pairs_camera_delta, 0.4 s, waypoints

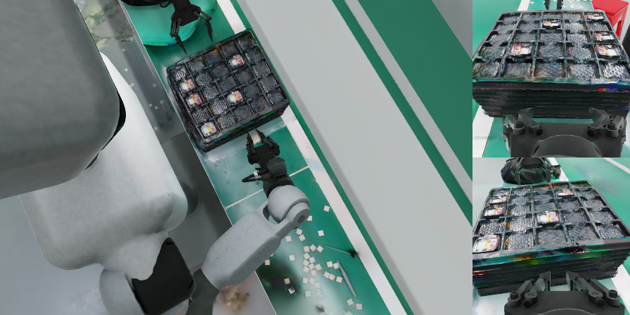R 49 -73 1091, -26 -62 74, 94 -33 6, 26. L -117 -348 1146, 32 76 56, -89 44 -9, 89. Camera 1144, 0 -18 -98

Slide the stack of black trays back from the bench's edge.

R: position x=+15 y=+35 z=-65 rotation rx=+0.3 ry=-0.2 rz=+0.0 grip=+63 | L: position x=-19 y=-54 z=-50 rotation rx=+0.2 ry=+0.3 rz=-0.2 grip=-1
